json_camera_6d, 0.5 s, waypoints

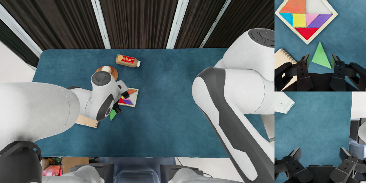R 261 32 595, 0 43 90, -6 90 -43, 85. L -124 85 831, 1 41 91, 58 74 -34, 45. Camera 867, -1 -41 -91
{"right": {"position": [0.261, 0.032, 0.595], "rotation": [0.998, 0.051, -0.028, -0.058, 0.900, -0.432], "gripper": 0.085}, "left": {"position": [-0.124, 0.085, 0.831], "rotation": [0.815, -0.532, 0.230, 0.579, 0.742, -0.337], "gripper": 0.045}}

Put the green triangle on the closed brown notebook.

{"right": {"position": [0.261, 0.032, 0.595], "rotation": [0.998, 0.051, -0.028, -0.058, 0.900, -0.432], "gripper": 0.085}, "left": {"position": [-0.122, 0.102, 0.876], "rotation": [0.813, -0.535, 0.229, 0.582, 0.740, -0.337], "gripper": 0.046}}
